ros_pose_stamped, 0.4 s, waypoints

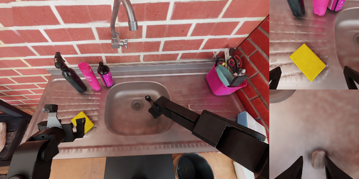R 448 -100 -97, -1 0 -100, 61 -79 -1, 34. L 335 294 152, 67 4 -74, 7 -100 1, 99. Base. Camera 222 27 598, 51 2 -86, 1 -100 -1
right_pose: {position: {x: 0.4485, y: -0.0997, z: -0.0969}, orientation: {x: -0.946, y: -0.324, z: 0.002, w: 0.003}}
right_gripper: {position: 0.0342}
left_pose: {position: {x: 0.3347, y: 0.2939, z: 0.1524}, orientation: {x: -0.932, y: -0.035, z: -0.360, w: 0.010}}
left_gripper: {position: 0.0992}
base: {forward: 0.0000, left: 0.0000, turn_left: 0.000}

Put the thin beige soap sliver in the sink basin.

right_pose: {position: {x: 0.4462, y: -0.0870, z: -0.0660}, orientation: {x: -0.947, y: -0.322, z: 0.002, w: 0.001}}
right_gripper: {position: 0.0344}
left_pose: {position: {x: 0.3351, y: 0.2937, z: 0.1524}, orientation: {x: -0.933, y: -0.036, z: -0.357, w: 0.009}}
